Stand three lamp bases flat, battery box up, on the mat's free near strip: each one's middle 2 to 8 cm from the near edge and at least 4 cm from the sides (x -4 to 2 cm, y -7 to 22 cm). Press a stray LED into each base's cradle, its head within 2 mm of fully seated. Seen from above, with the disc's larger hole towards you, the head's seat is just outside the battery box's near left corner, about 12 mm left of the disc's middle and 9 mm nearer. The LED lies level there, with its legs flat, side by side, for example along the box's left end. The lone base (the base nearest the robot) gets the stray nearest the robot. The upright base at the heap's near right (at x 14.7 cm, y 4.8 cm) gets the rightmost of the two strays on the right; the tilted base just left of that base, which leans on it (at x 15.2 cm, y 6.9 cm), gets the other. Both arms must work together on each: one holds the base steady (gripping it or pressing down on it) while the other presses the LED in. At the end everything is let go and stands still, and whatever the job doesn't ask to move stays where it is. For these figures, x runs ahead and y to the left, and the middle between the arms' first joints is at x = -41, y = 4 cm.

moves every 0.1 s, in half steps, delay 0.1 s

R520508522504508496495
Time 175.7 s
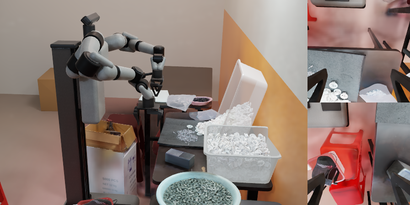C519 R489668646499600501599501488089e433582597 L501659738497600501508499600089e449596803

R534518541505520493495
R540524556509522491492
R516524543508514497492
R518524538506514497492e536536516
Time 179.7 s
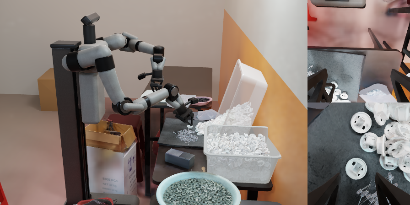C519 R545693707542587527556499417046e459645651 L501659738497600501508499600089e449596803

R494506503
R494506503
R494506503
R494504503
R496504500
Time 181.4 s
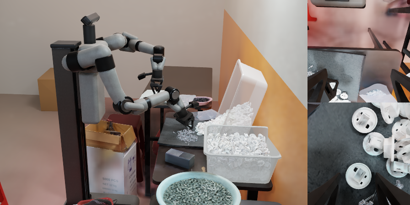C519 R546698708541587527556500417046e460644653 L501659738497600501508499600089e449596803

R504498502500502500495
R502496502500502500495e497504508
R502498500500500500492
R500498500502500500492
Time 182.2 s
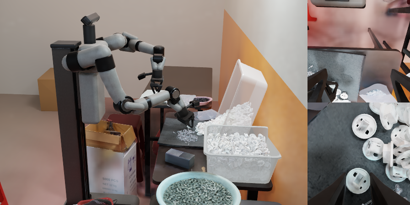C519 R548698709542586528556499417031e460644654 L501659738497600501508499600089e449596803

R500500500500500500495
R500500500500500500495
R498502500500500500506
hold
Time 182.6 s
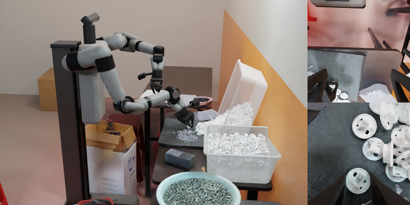C519 R548698709542586528556499417031e460644654 L501659738497600501508499600089e449596803

hold
hold
R500488502508502499500 L506502495490486497495
R500476502516504500500 L511506491479474496495
R502470498520506500500 L512510497477470496492
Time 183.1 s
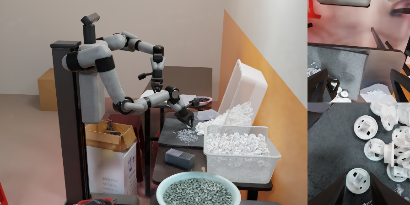C519 R547696710543585530555502417031e459645654 L502659736499600494501506600086e448593804

R500472498520506500500 L508512497476470499492
R492476501524506500500 L510510497476470499492
R490478501526506501500 L512508499478470498492
R488480497530506501500 L510510495476470502492
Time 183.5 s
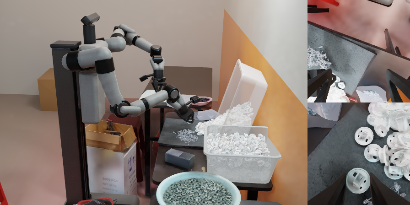C519 R547690710545579541551515415031e455648652 L505661735504597476480525595074e445583804

R488478499534506500500 L505512493474470505492
R486480499536506500500 L509510493473470507492
R484484500538506502500 L512508497473470507492
R482484500541506504500 L512508495471470507492
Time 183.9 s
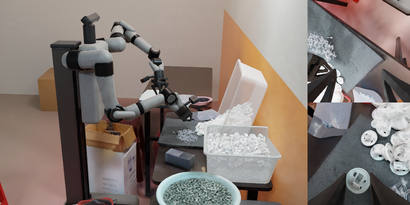C519 R545685709547568557547536419031e448653651 L507662732508591459461541582061e444578804

R482482500541506504500 L512510495471472509492
R482480502540506502500 L514510495471472511492
R482480500541504504500 L513510493471472511492
R482482498541504504500 L511508489469474513492
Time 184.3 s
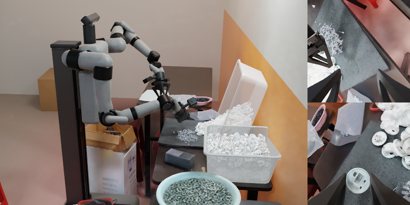C519 R542682709548550572543559431031e440658651 L510663731513581443443553563048e443579804

R484480498541504504500 L513510491469474513492
R482478502541502504500 L513508491467476515492
R484476500541500506500 L509508487467478515493
R486474499541500506500 L511508489468478517500
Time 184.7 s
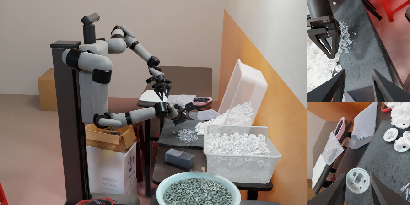C519 R538679708548530583539577449031e434661653 L512665730517569429429558540036e443585805

R486474499541498506500 L509508487466480518500
R484478502541498506500 L511508489466482520500
R484480500541496506500 L511508489466482520500
R482478500541494506500 L511508489468484521500e507540491
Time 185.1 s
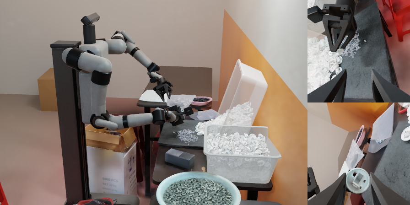C519 R535674708546507588536590474031e431662654 L515665728520553418418555515034e443593805

R484478498541494508500 L507510489466486522500e507540491
R484476498541494508500 L517498486466488518500
R484476500541494506500 L523492488466488518500
R486480499533494505500 L511504491474492519500
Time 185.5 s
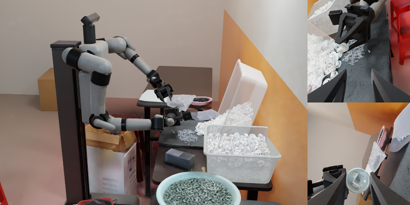C519 R531670707543484589532595502031e430663656 L517667726522535409410542494034e444602804

R490484499526494503500 L507508491477494514500
R496488498514496503500 L509504491474494517500
R500492498 L509506489468494521500
R504492498 L511508489466496524500
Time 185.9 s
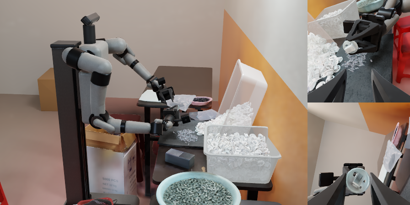C519 R529668708541472587528594517031e429663656 L520668725524521405406529483034e444610802

R504494500 L509508487464496524500
R504494500 L509506487464498524500
R504494500 L509508487464500524500
R502496500 L511508489466500524500
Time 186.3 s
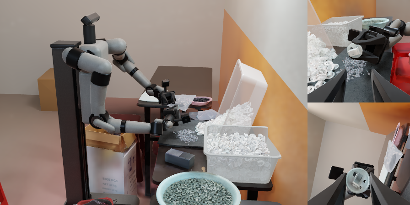C519 R529668708541472587528594517031e429663656 L522668723524501403403507477034e444621798

L511508489466502524500
L511506489466504524500
L513504491470504521500
L510502495479502512500
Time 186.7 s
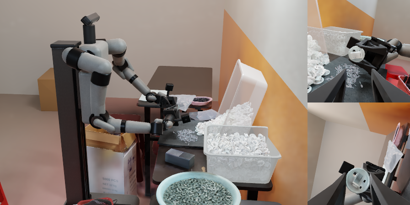C519 R529668708541472587528594517031e430663656 L524670720523482404403485480034e444630793

L508500495487502507500
L507500493489502507500
L507498491487502507500
L509498493489502507500
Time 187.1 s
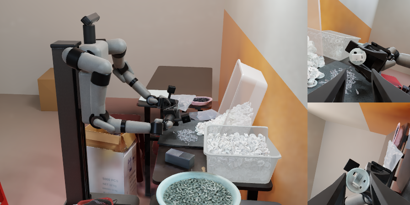C519 R529668708541472587528594517031e430663656 L525670719523474406404477483034e445634790

L508500495489502507500
L508498495490502505500
L507496493494502503500
L505496493
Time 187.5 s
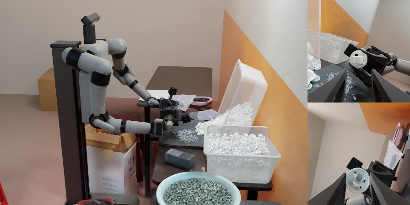C519 R529668708541472587528594517031e430663656 L526670717523468408405471487034e445636788

L505494493
L505494493
L505496489
L505496489
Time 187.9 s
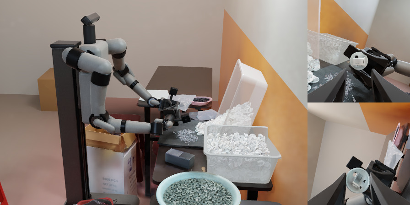C519 R529668708541472587528594517031e430663656 L526670717522468408405471487034e446636787

L503496490
L501498492
L499498494
L499498494
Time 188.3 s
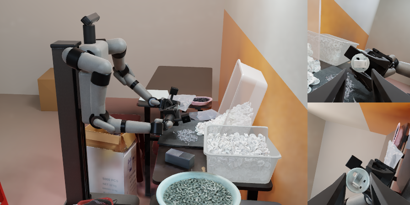C519 R529668708541472587528594517031e430663656 L527669716523468408405471487034e446637787

L500500496
L500500496
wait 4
L499498494
L501496490
L501496490
L503496492
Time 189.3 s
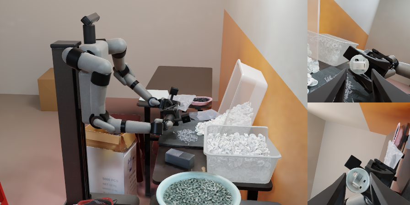C519 R529668708541472587528594517031e430663656 L527669714523468408405471487034e446637787

L503498492
L501498490
L501496490
L501496492
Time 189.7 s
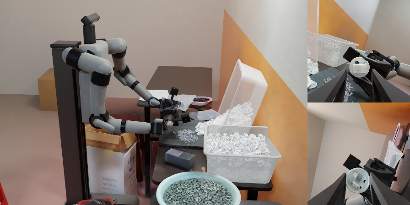C519 R529668708541472587528594517031e430663656 L527668712523468408405471487034e447637786

L503496492
L503498492
L501498492
L501496492
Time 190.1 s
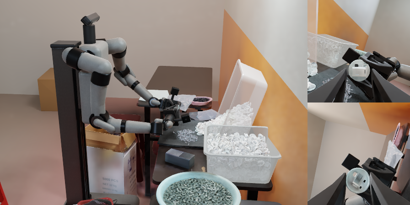C519 R529668708541472587528594517031e430663656 L528668710522468408405471487034e447637786

L501498492
L502498496498500500495
L500500500498500500495
L500502502500500500492
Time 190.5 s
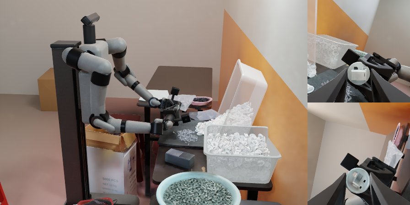C519 R529668708541472587528594517031e430663656 L528667709522467408405471487031e447637785

L500502502500500500492
L500500502500498500492
L500502502500498500492
L500502502500500500492
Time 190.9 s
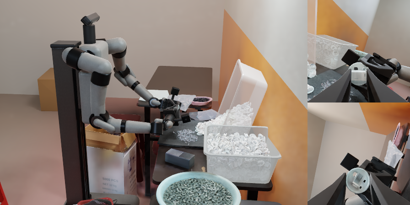C519 R529668708540472587528594517031e430663656 L528667709523467408405471487020e447637785

L500500502500500500492
L500500502500500500495
L500500502500500500495
L500500502500500500506
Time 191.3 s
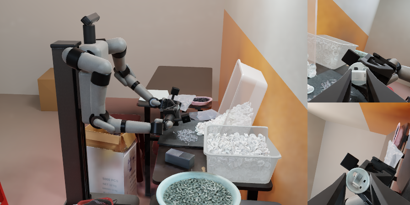C519 R529668708540472587528594517031e430663656 L528667709523467408405471487020e447637785

hold
hold
hold
R500500498500500498515
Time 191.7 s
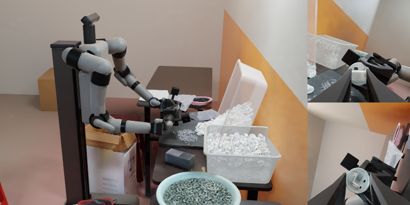C519 R529668708540472587528594517031e430663656 L528667709523467408405471487020e447637785

R500502498500500500515
R500500500502500500510
hold
hold
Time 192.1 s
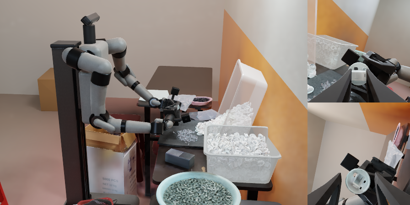C519 R529667708540472587529594517045e430663656 L528667709522467408405471487020e447637785

hold
R495504490
R490508479
R490510479
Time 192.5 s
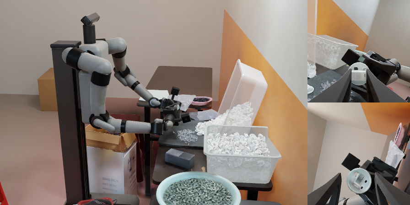C519 R529668707540471587529594518045e430663656 L528667709522467408405471487020e447637785

R490508479 L497504510
R488504477 L494508521
R487508475 L495510525
R490510485487502495495 L500506516
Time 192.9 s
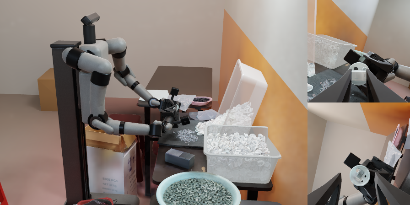C519 R528669702541471587530594517045e428663653 L527668710522467408405470488020e447637786

R492510497475502491495 L503500506
R498512496469504487492
R498516498469504489492
R496520498467504489492
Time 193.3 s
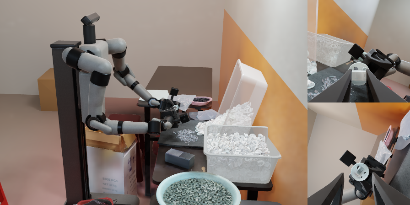C519 R527669700541481589537593503035e426663650 L527669712522467408405470488020e446637786

R496518498467502487492
R496516498469500487492
R498516496469500487492
R500514496467500487492
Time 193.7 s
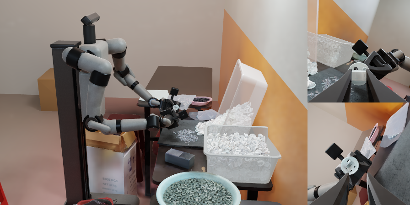C519 R526672700541497591545588483022e424663646 L527668712522467408405470487019e447637786

R500512496467500487492
R501510494468498485493
R501510494469496487500
R501512494467494487500
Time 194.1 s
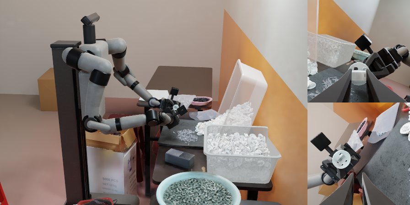C519 R526675699540513591553578465010e423662642 L527668712523467408405470487019e447637786

R502508496466494485500
R503510494464492484500
R501512492462490484500
R503512490462490484500
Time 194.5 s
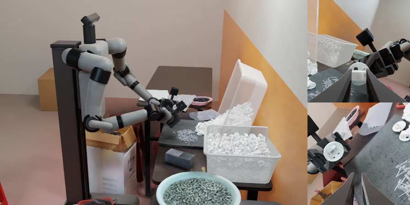C519 R526677699537530588562562452010e426659635 L527668712523467408405470487019e447637786

R503510490462488484500
R503510490462486484500 L498504504510500499500
R505508489462484484500 L497508508520500498500
R505508489462484484500 L495512515532500497500
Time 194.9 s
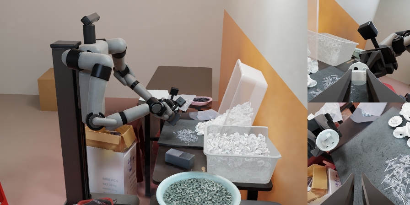C519 R525680698533549581573542446010e430653627 L527669713523471407405471486019e447636787

R505508489464482486500 L493514513540502496500
R505508487465480488500 L492516515542504496500
R505508485465480488500 L492518517542504496500
R503508488465478490500 L492518517540506496500
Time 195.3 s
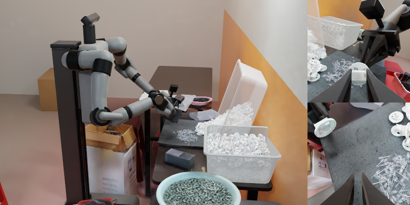C519 R526681697528565571583521448010e438645621 L526672716521496402404480480019e448626793

R503510490467476491500 L492518517540508496500
R505510487467474493500 L494516517540508496500
R505508485467474491500 L492514517540508496500
R505506487467474493500 L492516519540510496500
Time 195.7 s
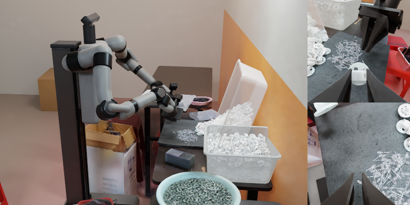C519 R525684695520579559592506461010e447636618 L525675720516523404402489481019e449616797

R505504489469472495500 L492516519540512496500
R507504489471472495500 L494516517538514496500
R508500495473470495500 L494514517538514496500
R506502497474468497500 L492514517536516498500
